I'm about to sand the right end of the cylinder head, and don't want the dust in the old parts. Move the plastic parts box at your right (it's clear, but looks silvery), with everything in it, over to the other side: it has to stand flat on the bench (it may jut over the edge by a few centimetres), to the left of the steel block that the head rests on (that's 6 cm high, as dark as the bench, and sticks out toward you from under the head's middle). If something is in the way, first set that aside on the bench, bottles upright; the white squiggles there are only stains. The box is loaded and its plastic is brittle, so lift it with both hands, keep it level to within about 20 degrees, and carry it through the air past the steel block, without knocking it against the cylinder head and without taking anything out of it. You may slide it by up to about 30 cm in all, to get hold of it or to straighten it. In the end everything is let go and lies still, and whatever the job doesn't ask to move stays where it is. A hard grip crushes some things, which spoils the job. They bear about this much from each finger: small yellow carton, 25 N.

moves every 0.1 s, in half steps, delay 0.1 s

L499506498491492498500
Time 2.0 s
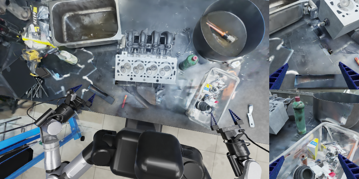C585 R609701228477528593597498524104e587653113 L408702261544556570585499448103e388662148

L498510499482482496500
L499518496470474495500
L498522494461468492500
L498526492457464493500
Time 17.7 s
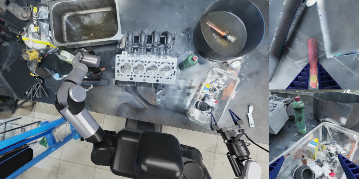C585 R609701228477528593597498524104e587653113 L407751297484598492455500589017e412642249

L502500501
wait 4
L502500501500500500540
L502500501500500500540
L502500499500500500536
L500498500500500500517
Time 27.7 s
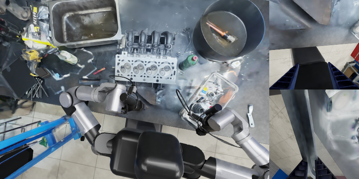C585 R586727192489591461565536567014e617635171 L490705228535591477594466505060e405664247

R495500503
R492500502503502503490
R492500502
R492500502502502501490
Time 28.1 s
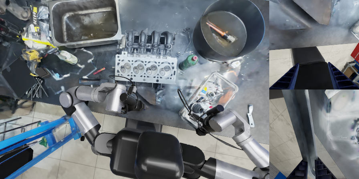C585 R585727192487592463566536566014e616634170 L490705228535591477594466505060e405664247

R490500503502504501490
R494498502
R494498502
R492500500
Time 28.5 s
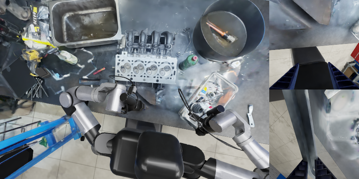C585 R584727192486592464567536565014e616633169 L490705228535591477594466505060e405664247

R490500503
R490500503
R490500503502502501490
R490500503
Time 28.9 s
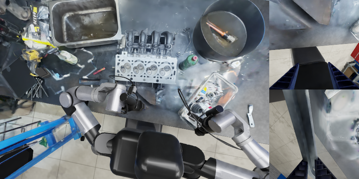C585 R583727192486592464567536565014e616633170 L490705228535591477594466505060e405664247

R492500502
R492500502
R491500504
R491500504
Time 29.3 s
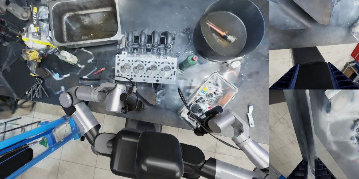C585 R582727192485592464568536564014e616633170 L490705228535591477594466505060e405664247

R490500503501502502490
R490500503
R490500503
R492500502
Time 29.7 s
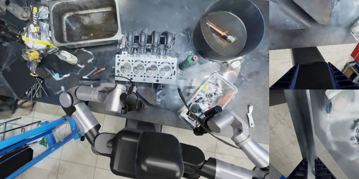C585 R580727193485592464568536564014e616634170 L490705228535591477594466505060e405664247

R490498503
R490498503
R490500503500502500490
R490500503
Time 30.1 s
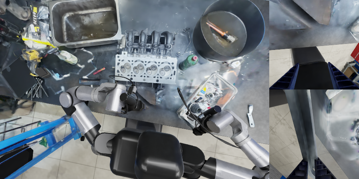C585 R579727193484592464568536563014e617635171 L490705228535591477594466505060e405664247

R492500502
R492500502
R492500502
R492500502
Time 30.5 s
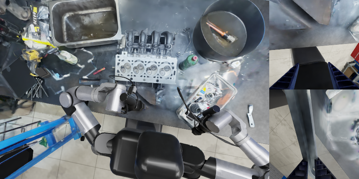C585 R578727193484592464569536563014e617636171 L490705228535591477594466505060e405664247

R493500504
R491500504502502501490
R491500504
R490498503
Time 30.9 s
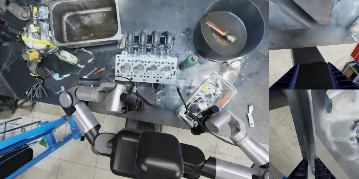C585 R577727193484592464569536562013e617636172 L490705228535591477594466505060e405664247

R490498503
R491500504
R495500503
hold
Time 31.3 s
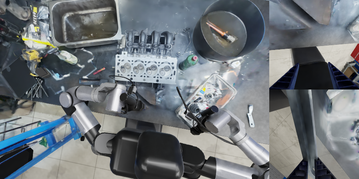C585 R576727193483592465570536562013e617636172 L490705228535591477594466505060e405664247

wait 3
R488496503501504502490
R479494506502506501490
R469496508502508501490
R461500510501510502490
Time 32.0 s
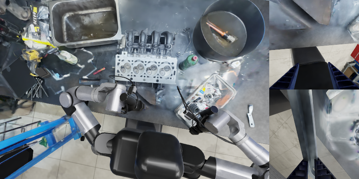C585 R573726194482592466571536560013e618637173 L490705228535591477594466505060e405664247

R455500512498510501490
R452500513498510501490
R450500513501512502490
R449500518501514502490
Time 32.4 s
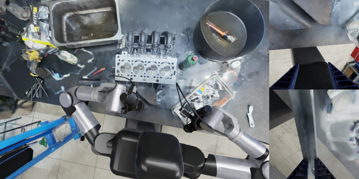C585 R564726197479592467577536553013e619643179 L490705228535591477594466505060e405664247

R449500519501514502490
R451500519501514502490
R452498521501514502490
R450498521501514502490
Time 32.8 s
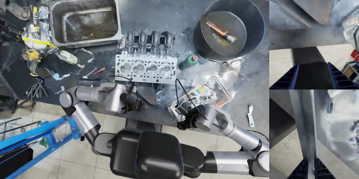C585 R554726200475592470582537544013e619650187 L490705228535591477594466505060e405664247

R450500523501514502490e491544546
R448500524501514502490e489544546
R452500523501512502490
R460500523501510502490
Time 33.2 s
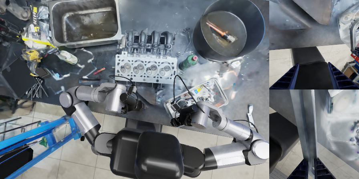C585 R544726205472592473586537535012e617658196 L490705228535591477594466505060e405664247

R472500518501510502490
R476500512501508502490
R484500508
R491500504
